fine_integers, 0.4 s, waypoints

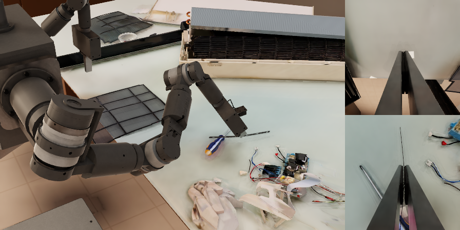R 612 -230 46, 53 -12 -84, -23 -97 0, 1. L 364 418 50, -4 0 -100, 5 -100 0, 0. Camera -180 -1076 898, 44 70 -57, 85 -53 0
61201,-23007,4578,29322,-3392,8720,57,36352,41839,5040,-31374,-849,640,0

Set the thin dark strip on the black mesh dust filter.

61233,-23037,4163,29304,-3371,8679,0,36363,41868,5058,-31382,-786,567,0
